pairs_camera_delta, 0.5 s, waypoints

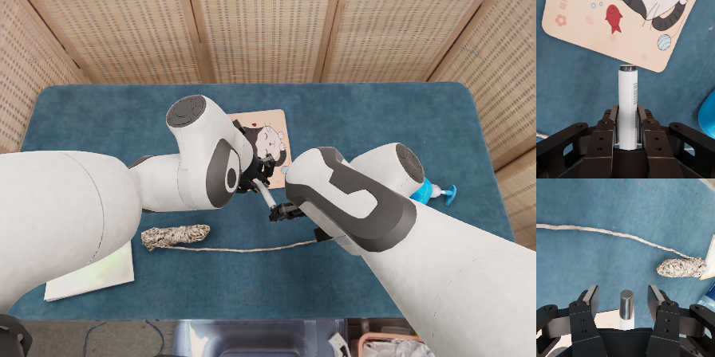R 37 84 745, -54 33 78, -81 7 -59, 48. L -19 15 791, 33 37 87, 84 -53 -9, 16. Camera 868, 1 -39 -92

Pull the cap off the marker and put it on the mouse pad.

R: position x=-10 y=-5 z=+8 rotation rx=-0.6 ry=-1.3 rz=+0.8 grip=-1 | L: position x=-1 y=+0 z=+0 rotation rx=+0.1 ry=+0.5 rz=+0.8 grip=-16
